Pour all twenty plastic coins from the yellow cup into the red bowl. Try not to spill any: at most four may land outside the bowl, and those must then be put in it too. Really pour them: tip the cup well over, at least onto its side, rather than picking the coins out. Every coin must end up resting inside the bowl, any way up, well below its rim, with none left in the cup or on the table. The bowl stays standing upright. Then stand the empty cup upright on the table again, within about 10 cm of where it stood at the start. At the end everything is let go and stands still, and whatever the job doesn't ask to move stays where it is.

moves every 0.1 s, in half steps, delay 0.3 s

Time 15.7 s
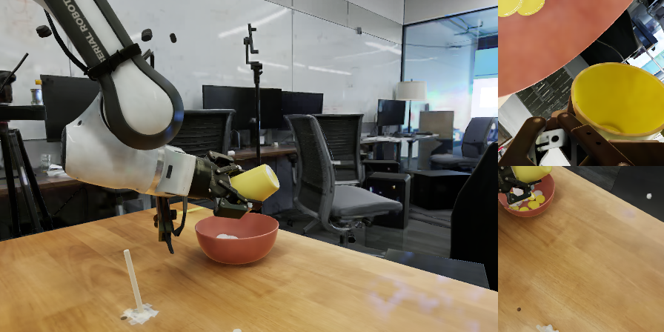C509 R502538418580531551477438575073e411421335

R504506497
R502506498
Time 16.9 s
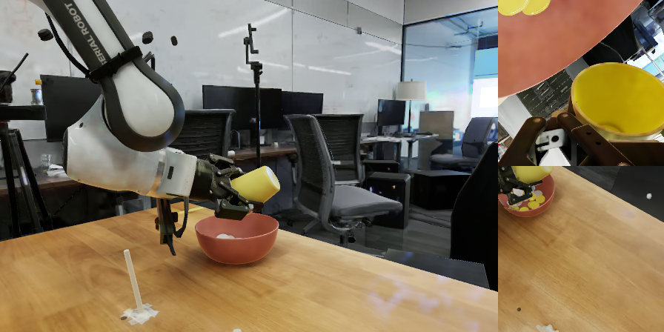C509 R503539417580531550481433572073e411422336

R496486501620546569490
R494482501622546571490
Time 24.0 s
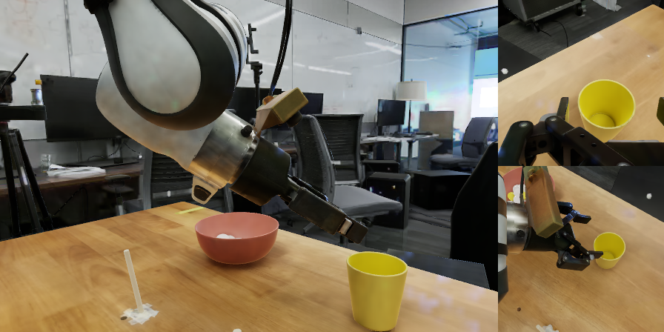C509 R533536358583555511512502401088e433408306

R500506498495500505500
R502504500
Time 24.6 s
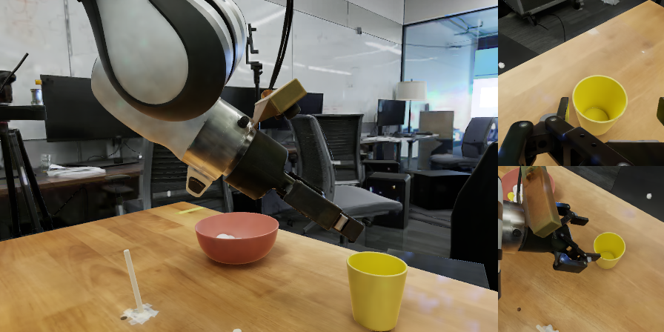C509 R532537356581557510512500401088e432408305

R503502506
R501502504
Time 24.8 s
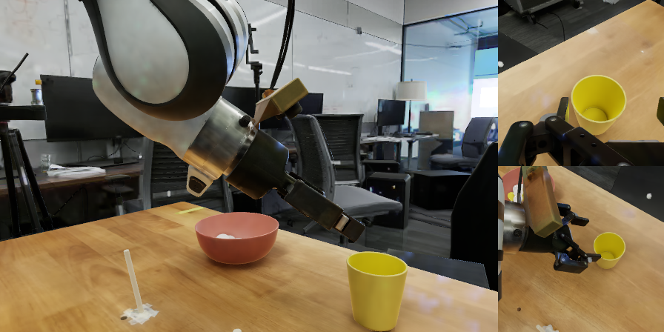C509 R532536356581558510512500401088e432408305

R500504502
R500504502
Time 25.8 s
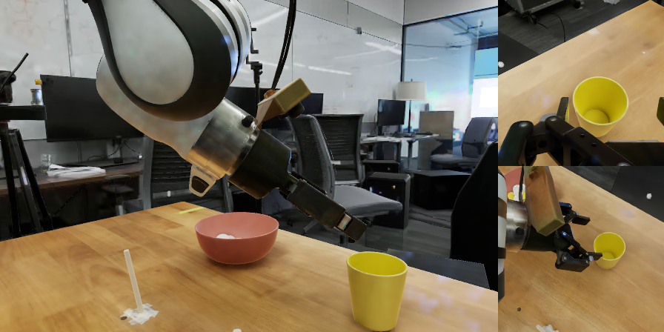C509 R533537357581558510512499401088e432408306

hold
hold
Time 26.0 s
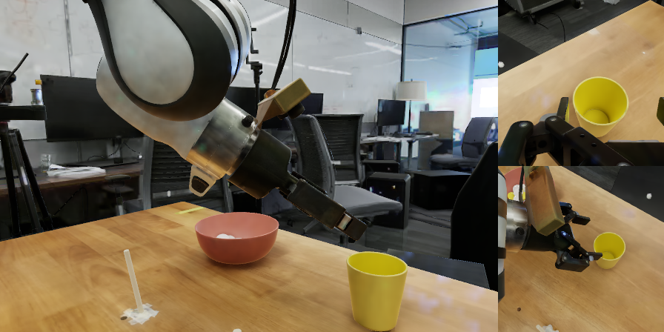C509 R533537357581558510512499401088e432408306

hold
hold
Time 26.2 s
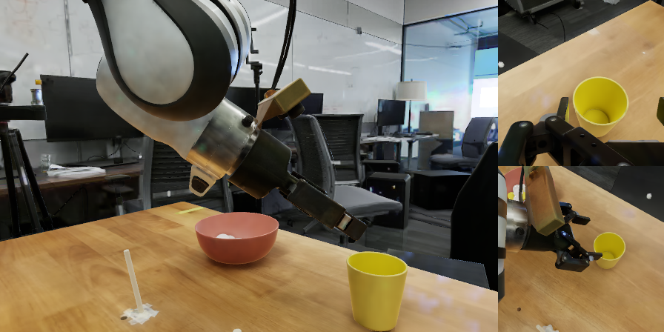C509 R533537357581558510512499401088e432408306

hold
hold
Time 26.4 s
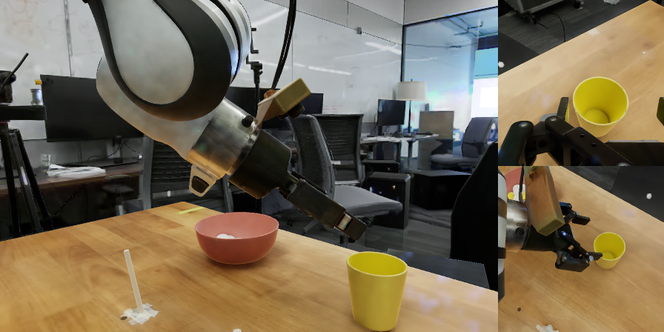C509 R533537357581558510512499401088e432408306

hold
hold
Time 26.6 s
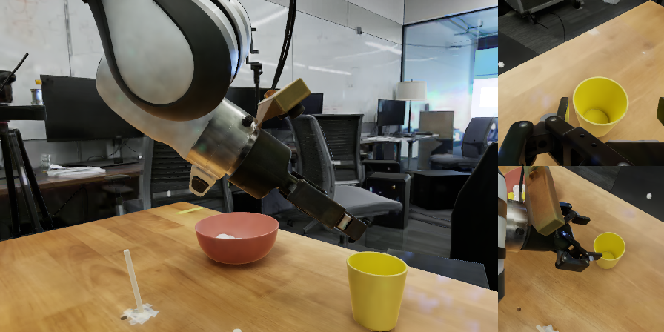C509 R533537357581558510512499401088e432408306

done
